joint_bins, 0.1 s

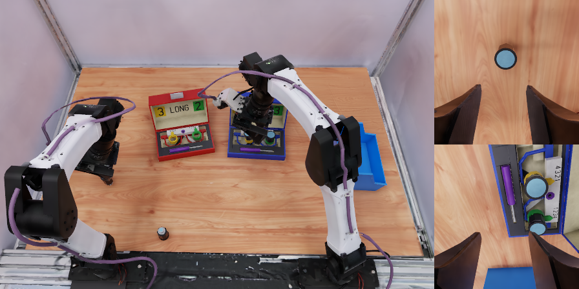R joints 28 124 119 -79 -13 -48, 365 -99 129, -2 24 -97, 97 -22 -7, 55. L joints -4 87 64 -69 -26 -94, 252 333 102, 0 43 -90, 100 1 0, 50. Camera -184 -10 942, 53 3 -85, 3 -100 -2

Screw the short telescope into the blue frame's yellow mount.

127 136 135 130 125 115 158 128 128 128 128 128 128 140
